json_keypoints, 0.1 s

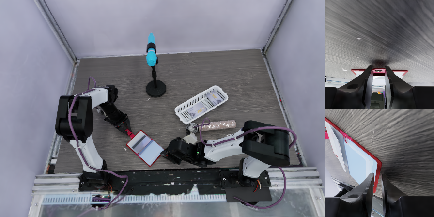R 117 35 17, 48 50 -72, -39 -61 -69, 11. L 237 216 15, -21 -22 -95, 74 -67 -1, 19. Camera -196 -2 953, 51 4 -86, -1 -100 -5
{"right": {"points": [60.2, -25.5, 103.7, 123.2, 44.2, 27.6, 111.1, 25.5, 6.6]}, "left": {"points": [261.5, 241.9, 129.1, 251.4, 202.8, 14.3, 222.1, 229.3, 14.7]}}

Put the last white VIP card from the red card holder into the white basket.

{"right": {"points": [57.4, -26.3, 119.2, 119.8, 48.8, 47.8, 107.0, 32.4, 25.8]}, "left": {"points": [259.7, 237.4, 126.5, 239.6, 201.6, 13.3, 224.7, 214.9, 13.5]}}
